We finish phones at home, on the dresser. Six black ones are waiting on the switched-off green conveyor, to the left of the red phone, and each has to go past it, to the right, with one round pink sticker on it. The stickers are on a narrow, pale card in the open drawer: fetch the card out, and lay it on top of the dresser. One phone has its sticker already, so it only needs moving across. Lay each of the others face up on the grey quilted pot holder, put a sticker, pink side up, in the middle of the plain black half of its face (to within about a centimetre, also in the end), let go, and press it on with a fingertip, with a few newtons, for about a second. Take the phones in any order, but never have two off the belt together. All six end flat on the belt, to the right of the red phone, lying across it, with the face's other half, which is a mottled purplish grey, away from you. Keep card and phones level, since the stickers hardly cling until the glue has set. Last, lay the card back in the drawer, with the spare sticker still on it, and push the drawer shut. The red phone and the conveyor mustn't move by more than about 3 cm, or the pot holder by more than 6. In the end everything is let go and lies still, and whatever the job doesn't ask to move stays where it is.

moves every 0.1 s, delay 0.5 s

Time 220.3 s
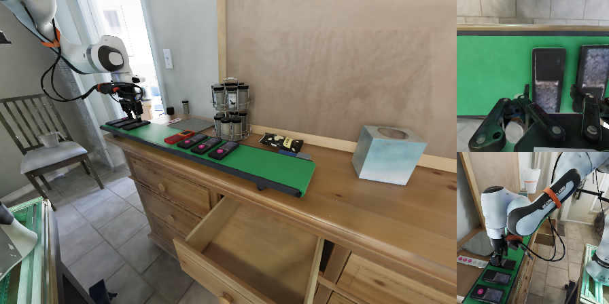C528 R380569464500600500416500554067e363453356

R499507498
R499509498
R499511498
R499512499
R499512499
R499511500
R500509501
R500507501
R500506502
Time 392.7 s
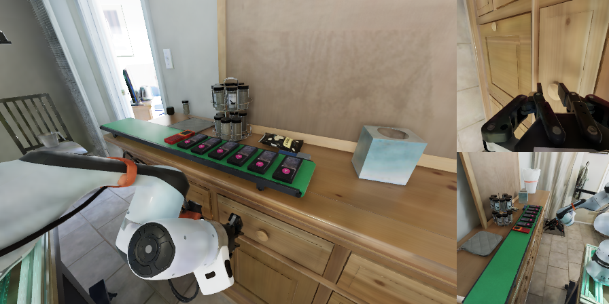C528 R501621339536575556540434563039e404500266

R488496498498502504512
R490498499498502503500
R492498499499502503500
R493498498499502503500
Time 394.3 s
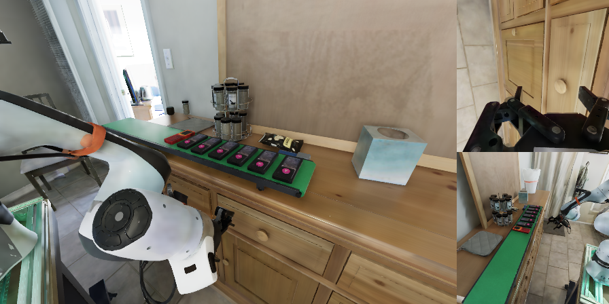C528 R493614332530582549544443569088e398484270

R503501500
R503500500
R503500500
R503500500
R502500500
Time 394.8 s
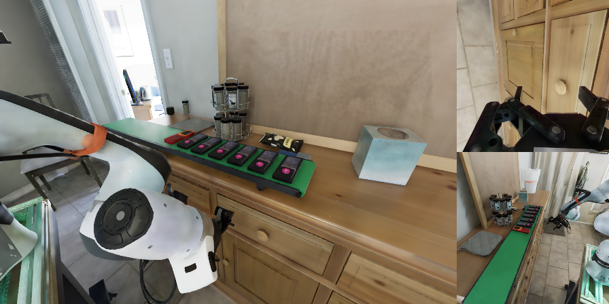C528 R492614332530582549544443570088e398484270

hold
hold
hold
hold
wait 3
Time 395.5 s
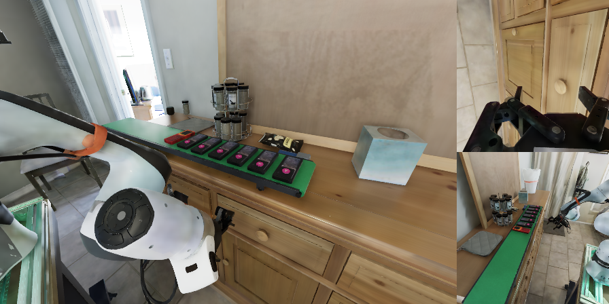C528 R493614332530582548543443570088e398484270

done
